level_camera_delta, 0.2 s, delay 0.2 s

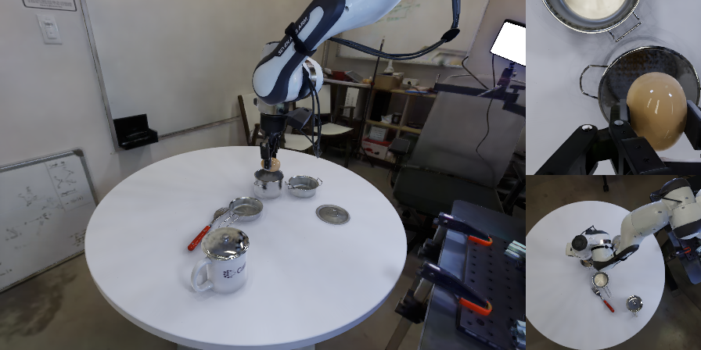R 38 355 752, 0 100 0, -36 0 -93, 45. Camera 463, 2 47 88, 100 -5 0

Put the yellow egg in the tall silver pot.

R499501500500500500459
